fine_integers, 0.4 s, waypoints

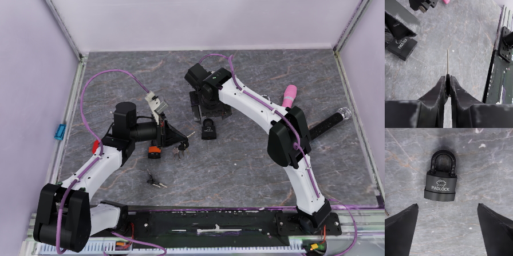R 353 -3 98, 31 2 -95, 17 -99 4, 76. L 247 95 163, 26 -93 -26, -81 -36 47, 5. Camera -160 37 979, 47 3 -88, 0 -100 -3
35288,-331,9847,30811,2667,4864,7612,24747,9487,16347,17875,-7426,9181,498

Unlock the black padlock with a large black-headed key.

34824,-294,6867,31132,-10,3179,7772,24750,9488,16346,17882,-7414,9202,0
